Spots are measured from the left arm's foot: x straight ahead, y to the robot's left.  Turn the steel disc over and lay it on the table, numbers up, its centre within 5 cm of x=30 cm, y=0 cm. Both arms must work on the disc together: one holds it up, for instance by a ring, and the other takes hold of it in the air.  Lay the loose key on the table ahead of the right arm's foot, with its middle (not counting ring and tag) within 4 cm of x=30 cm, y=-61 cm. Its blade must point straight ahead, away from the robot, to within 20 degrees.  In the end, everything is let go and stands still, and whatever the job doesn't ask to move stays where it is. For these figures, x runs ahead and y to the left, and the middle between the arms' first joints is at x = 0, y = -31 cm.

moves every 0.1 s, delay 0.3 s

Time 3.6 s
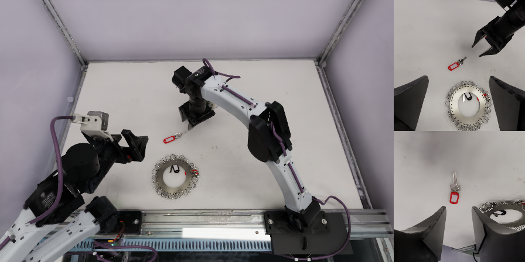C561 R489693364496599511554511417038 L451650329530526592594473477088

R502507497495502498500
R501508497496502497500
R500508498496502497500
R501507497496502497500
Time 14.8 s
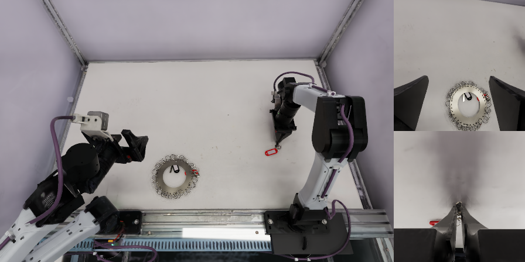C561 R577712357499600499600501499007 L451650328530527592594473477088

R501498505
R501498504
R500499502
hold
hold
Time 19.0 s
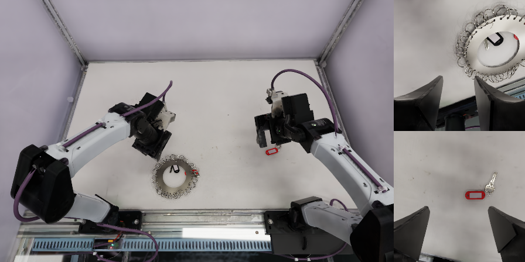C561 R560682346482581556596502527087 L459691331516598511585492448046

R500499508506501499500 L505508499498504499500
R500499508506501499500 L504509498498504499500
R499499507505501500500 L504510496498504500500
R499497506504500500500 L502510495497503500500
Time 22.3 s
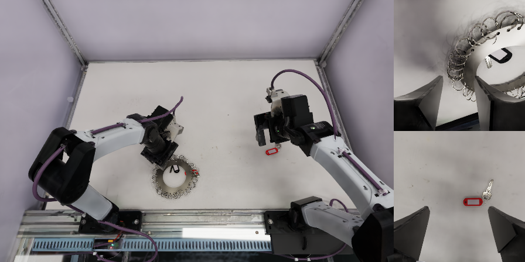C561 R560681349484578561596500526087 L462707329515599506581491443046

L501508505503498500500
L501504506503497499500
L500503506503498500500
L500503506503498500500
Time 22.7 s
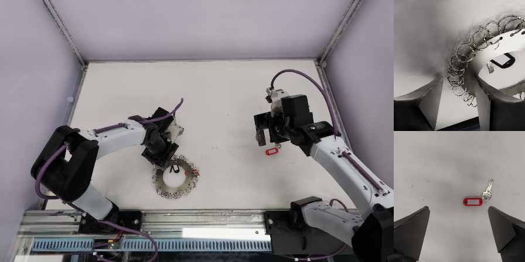C561 R560681349484578561596500526087 L462709330515599506581491443046

L501503505503498500500
L501503505503498500500
L500502506503498500500
L500502506503498500500
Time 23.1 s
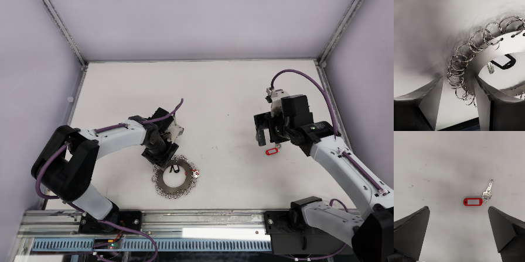C561 R560681349484578561596500526087 L462709330515599506581491443046

L501502505503498499500
L501502505503498499500
L501502505503498499460
L501502505503498500460
L499502506503498501468
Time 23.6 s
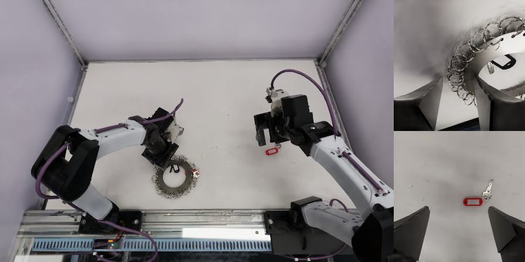C561 R560681349484578561596500526087 L462709330515599506581491443046

L498503504502499502480
L497503504502499502480
L497502504502499502480
L497502505
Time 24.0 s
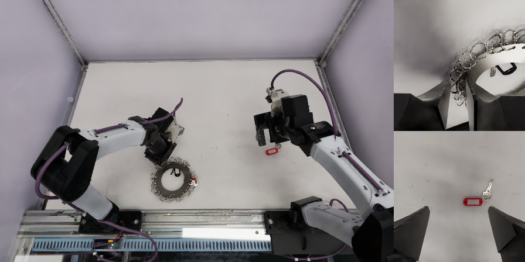C561 R560681349484578561596500526087 L463709330517598506582489443022

L497502504
L497503504
L497503504
L497502504
L497502504
L497502504
L497502504
R489500498503499502500 L498493504
R478499497506499503500 L498484504502498502490
R464498496510498504500 L501474502503494502490
R457500495512499506500 L503463501505489502490
R464502497511502506500 L506459501505488501490
R466501499512504506500 L509453501507485499490
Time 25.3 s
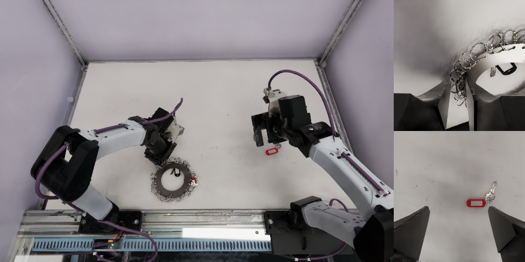C561 R554680348479575563595500531087 L463709329516598506582490444022

R465499501514505507500 L510452501506482499490
R465498501514504507500 L509455499506482500490
R464498501514504508500 L506453502506480500490
R463497503515505508500 L502452506506478500490
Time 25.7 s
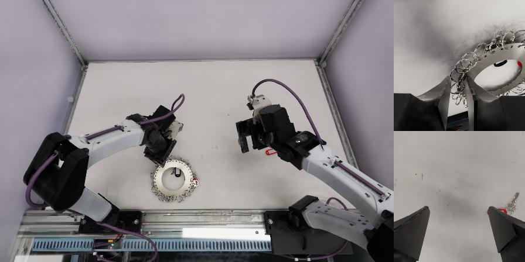C561 R540680345473568568593500537087 L465701328514598512588493453022

R465500503513505507500 L498454508506478500490
R463501502513504507500 L492454515507478500490
R464499503514505508500 L486455519508478500490
R466498502514504508500 L483457522507479500490
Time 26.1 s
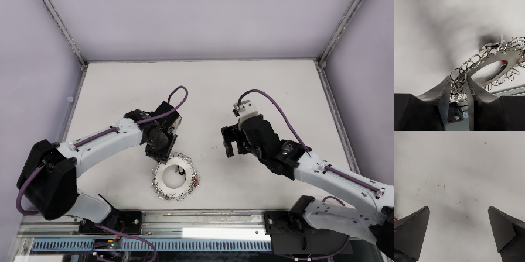C561 R526679343466558575591501541087 L467691328511598517595495468022

R464497501514504509500 L478456528508478500490
R463496502515504509500 L476456531509478500490
R465496502514504509500 L476459529508480500490
R463495501514503510500 L475460530508480501490
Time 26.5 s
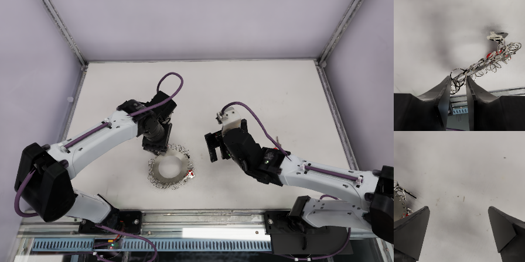C561 R514679342462548579590500543087 L465683333507597523599497485022

R463491501515503511500 L474462530507480501490
R464488501515503510500 L475464529506481502490
R461486501516502510500 L475464530506480502490
R458482502516502511500 L474463530506479502490
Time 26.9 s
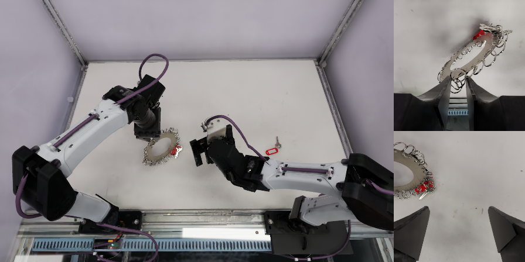C561 R501681340459537583589500545087 L459674342503595530600496503022

R459480502516502512500 L476465528506480501490
R459481500516501512500 L473464528507480501490
R459480499516501512500 L472463528507479501490
R462481499515501511500 L473464527507480502490
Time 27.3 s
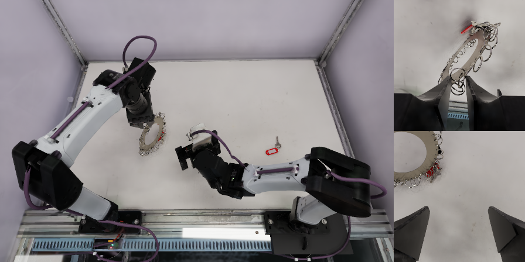C561 R488682339455525586588498547087 L454666351496594534598497521022

R463482498514500510500 L475466525506482502490
R468482498512500509500 L478471518505484502490
R473484498511501509500 L480474513504487502490
R478487497509501508500 L482476510504488502490
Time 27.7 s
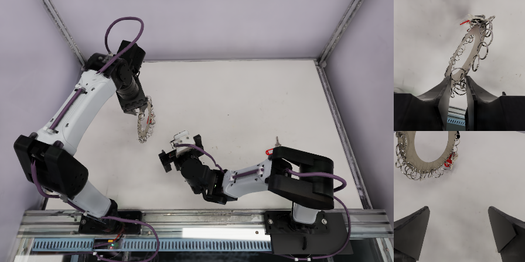C561 R475680338451510587587498549087 L448659360490592537593495537022

R485490497507501506500 L485478508504490501490
R489492497506501505500 L487481505504493501490
R491492498505501504500 L489484503504494501490
R491495498505500504500 L490485502504496502490
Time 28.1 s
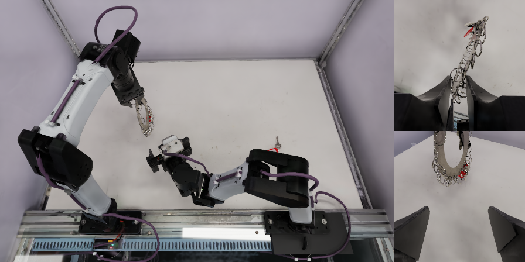C561 R467678338450501587587498550087 L446656364487592537590495544022

R491497497504500503500 L491485502504496502490
R492498496503500503500 L491485502504496502490
R491498496503500502500 L491485502504496501490
R492497496503500502500 L492486503504497501490
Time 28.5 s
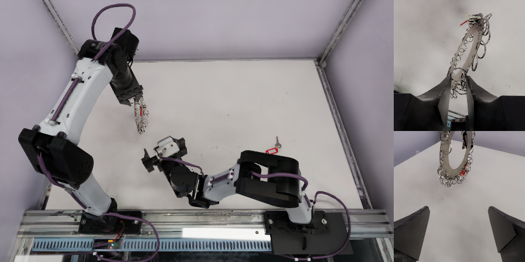C561 R463676338450495586586498550087 L445656364486592536588496547022

R495499497 L494490502503498501490
R499501497 L496494500
R501501497 L499497499
R501500497 L500498499
